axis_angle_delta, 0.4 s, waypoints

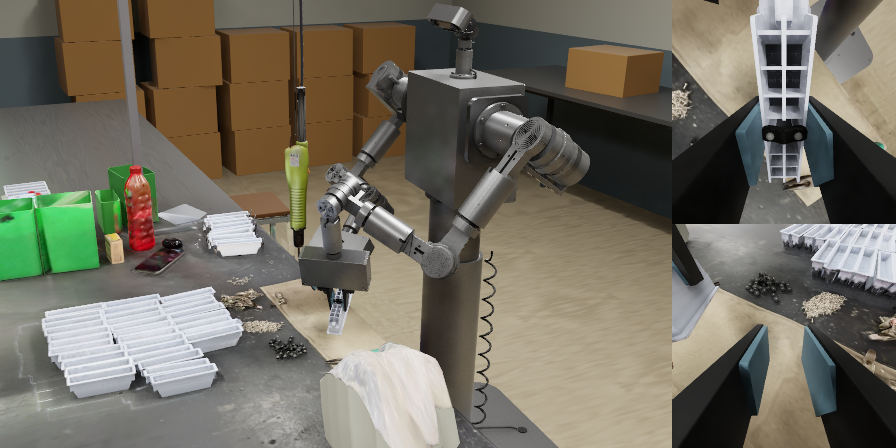R 395 51 84, 64 46 -62, 58 -81 1, 24. L 392 178 94, -19 -28 -94, -84 55 0, 24. Camera 942 1678 871, -32 -88 -34, -94 34 0

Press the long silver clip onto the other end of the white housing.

right position: 4.8 -5.5 -3.8; rotation: 0.05 -0.24 -0.97 23.9; gripper: 2.4
left position: 0.0 0.0 0.0; gripper: 1.4
